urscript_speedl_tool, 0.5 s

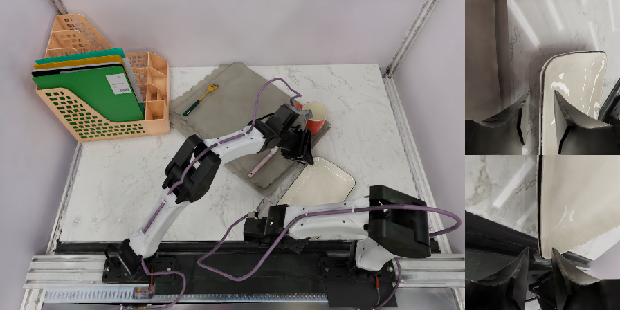R 186 914 246, 31 88 35, 55 -47 69, 27. L 219 909 492, 75 66 9, 61 -64 -47, 27. Camera 950, -2 87 49, 100 2 0

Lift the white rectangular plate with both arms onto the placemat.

speedl(in_tool([-0.001, 0.000, -0.005, 0.00, 0.01, 0.01]), a=5) # right
rq_move(219) # right
speedl(in_tool([-0.001, 0.001, -0.005, 0.01, 0.00, -0.01]), a=5) # left
rq_move(219) # left
